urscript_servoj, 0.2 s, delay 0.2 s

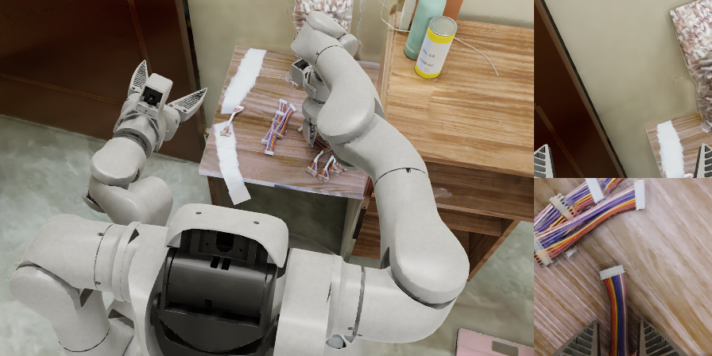R joints 12 11 -118 -18 60 -64 51, 591 -64 24, 1 1 -100, 75 -66 0, 32. L joints 86 -3 22 -167 93 72 -70, 467 232 313, 93 1 -37, -11 -95 -30, 119. Camera -240 -88 1174, 51 9 -85, 18 -98 0
servoj([0.2132, 0.1898, -2.0644, -0.3100, 1.0395, -1.1105, 0.8918]) # right
rq_move(187) # right
servoj([1.4961, -0.0450, 0.3791, -2.9219, 1.6200, 1.2652, -1.2133]) # left
rq_move(3) # left

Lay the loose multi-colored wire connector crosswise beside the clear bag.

servoj([0.2008, 0.1845, -2.0302, -0.3121, 1.0101, -1.1103, 0.8796]) # right
rq_move(184) # right
